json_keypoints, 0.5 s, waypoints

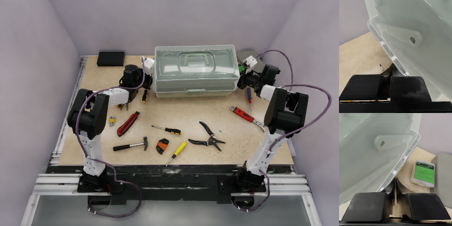R 523 -335 88, 73 60 -33, 63 -78 -2, 0. L 518 100 86, 76 -53 -38, -57 -82 2, 0. Camera -109 12 864, 48 0 -88, 0 -100 0
{"right": {"points": [435.1, -407.1, 127.9, 516.2, -327.5, 88.1, 528.8, -343.1, 87.6]}, "left": {"points": [427.0, 163.8, 131.7, 512.3, 92.0, 86.1, 523.6, 108.5, 85.7]}}

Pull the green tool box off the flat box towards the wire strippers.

{"right": {"points": [390.0, -372.4, 146.6, 464.3, -283.2, 114.9, 478.5, -297.2, 115.0]}, "left": {"points": [376.2, 154.1, 153.8, 458.5, 74.5, 116.4, 471.1, 90.0, 116.2]}}
